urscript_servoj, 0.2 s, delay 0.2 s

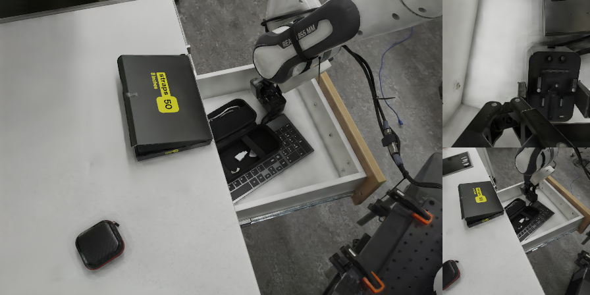R joints -11 40 -2 -107 3 147 -1, 612 -141 -119, -1 1 -100, 25 97 1, 50. Camera 313 380 632, 33 -36 -87, -73 -68 0
servoj([-0.1951, 0.6971, -0.0310, -1.8705, 0.0594, 2.5698, -0.0184])
rq_move(98)

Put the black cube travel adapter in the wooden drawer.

servoj([-0.1156, 0.7648, -0.0873, -1.7504, 0.1104, 2.5125, 0.2874])
rq_move(130)
